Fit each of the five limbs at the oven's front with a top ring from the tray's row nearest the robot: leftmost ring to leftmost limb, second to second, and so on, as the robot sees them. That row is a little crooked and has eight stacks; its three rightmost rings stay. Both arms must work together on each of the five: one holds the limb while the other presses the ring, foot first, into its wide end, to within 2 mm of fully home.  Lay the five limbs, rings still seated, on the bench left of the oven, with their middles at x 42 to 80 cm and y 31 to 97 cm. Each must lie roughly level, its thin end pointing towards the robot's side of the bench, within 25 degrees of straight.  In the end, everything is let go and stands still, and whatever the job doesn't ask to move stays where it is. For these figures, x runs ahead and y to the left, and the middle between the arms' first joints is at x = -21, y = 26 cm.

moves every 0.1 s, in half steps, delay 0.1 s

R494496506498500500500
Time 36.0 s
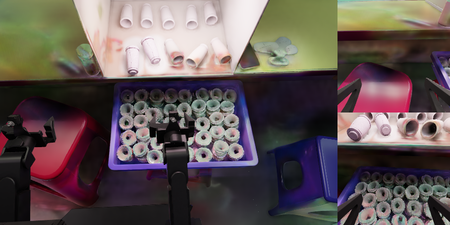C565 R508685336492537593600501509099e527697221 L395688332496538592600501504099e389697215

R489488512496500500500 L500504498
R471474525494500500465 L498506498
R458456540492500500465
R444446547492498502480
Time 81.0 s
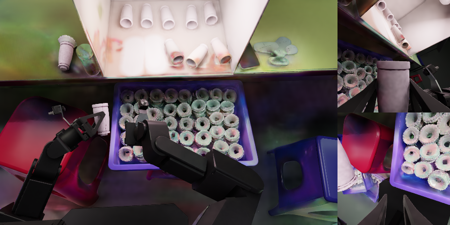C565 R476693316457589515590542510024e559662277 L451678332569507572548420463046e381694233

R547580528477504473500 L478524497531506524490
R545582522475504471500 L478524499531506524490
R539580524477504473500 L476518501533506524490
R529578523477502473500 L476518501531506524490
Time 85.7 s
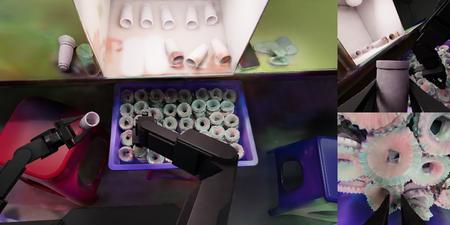C565 R484738322493598483600508506016e542658292 L439689331586488549549542424046e357679243

R497518482
R497516482496500500484
R499516482496498500484
R501518482496498498490
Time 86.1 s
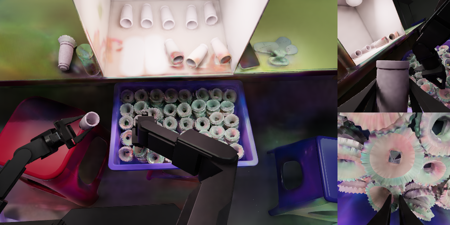C565 R483738322492598483599509505010e542658292 L439689331586488549549542424046e357679243

R501518482496500498491
R501518482496500498491
R501518482
R501508484
R501498486
R501472488500496506491
R500446492501492514492
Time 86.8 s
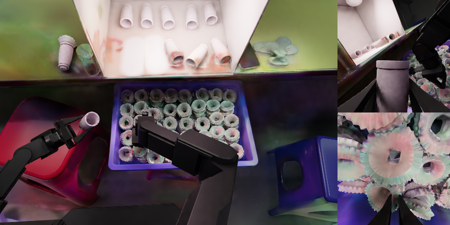C565 R484737322492598484599509505010e544657291 L439689331586488549549542424046e357679243

R500422496505490524492
R498414508511490531500
R495412512512490533500
R495412512513490531500
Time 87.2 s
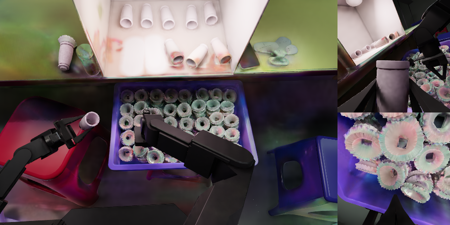C565 R484724321475596485596527512000e553654288 L439689331586488549549542424046e357679243

R500500500500500500500
R500500500500500500500
R486494495500494506500
R490478502502498506500
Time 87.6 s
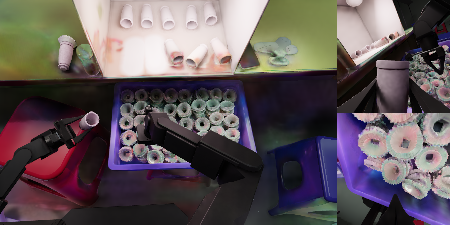C565 R483722320471594485594531514000e556653287 L439689331586488549549542424046e357679243

R502488506
R502488506
R502488506
R502494508502500496525
R502502508500502490525
R498516508499504482519
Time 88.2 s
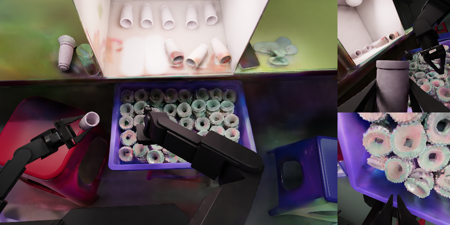C565 R485722320473595485595529511022e555653287 L439689331586488549549542424046e357679243

R493518514499504478500
R485516515499502480500
R489506514501500488500
R495506512500500492500
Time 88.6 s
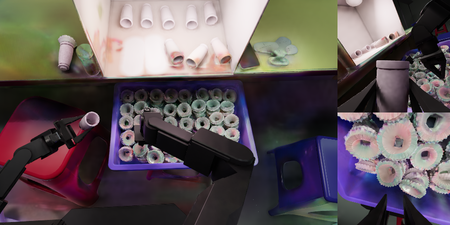C565 R485726321485597483598517508024e550653291 L439689331586488549549542424046e357679243

R498508510500502492500
R493510512500502490500
R490510510500500490500
R491504512502498492500
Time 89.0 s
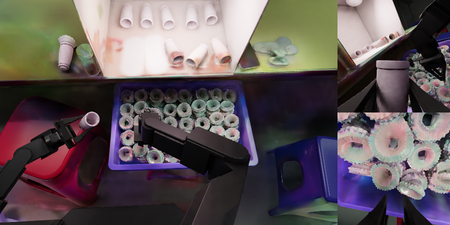C565 R485729320490598481599511505024e548654292 L439689331586488549549542424046e357679243

R493502512
R493500512
R494498510
R492496508
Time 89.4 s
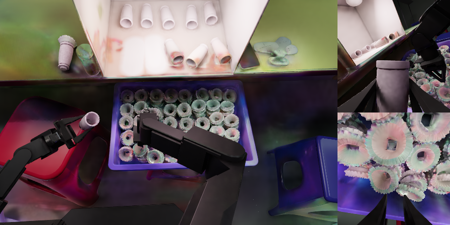C565 R485730321492598481599509505024e546654293 L439689331586488549549542424046e357679243

R492496508
R492496508
R492496508
R492494508
R498496506
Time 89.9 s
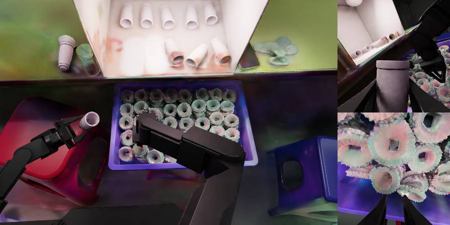C565 R484729321492598482599509506024e545654293 L439689331586488549549542424046e357679243

R500498504
hold
hold
R498506500
R496512498
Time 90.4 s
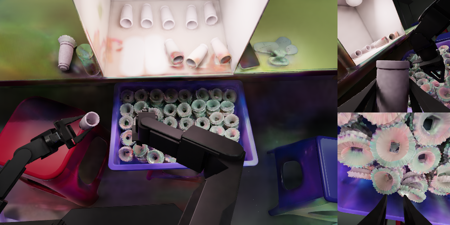C565 R484729322493598482599509506024e545654294 L439689331586488549549542424046e357679243

R494524494498502500500
R493534488
R495528486
R497530480
